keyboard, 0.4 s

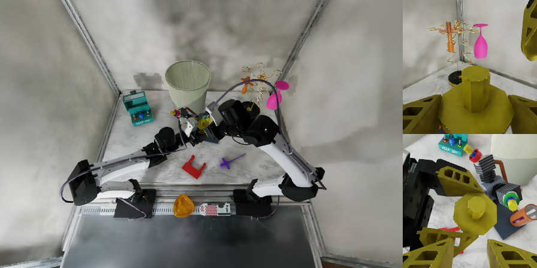R 50 578 381, -51 69 52, 70 -2 72, 27. L 23 623 416, 79 0 61, 61 0 -79, 54. Camera 952, 2 86 51, 100 -2 0

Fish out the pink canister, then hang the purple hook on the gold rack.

R> d62 f54 w3 i1 q2 l12 z18 L> a96 f15 w11 k1 q15 j1 x41
